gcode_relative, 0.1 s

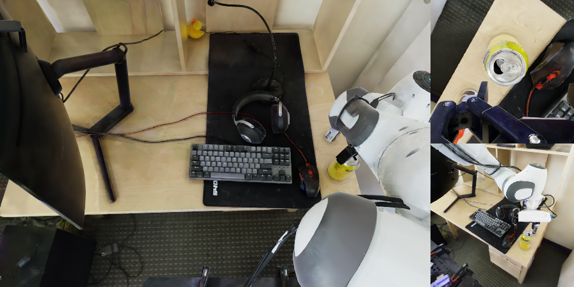R 517 -320 165, 0 2 -100, -55 84 1, 89. Camera 167 87 936, 45 0 -89, 0 -100 0

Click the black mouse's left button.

G91 G1 X-2.9 Y8.2 Z-0.4 A0.0 B0.0 C4.1 S88.6
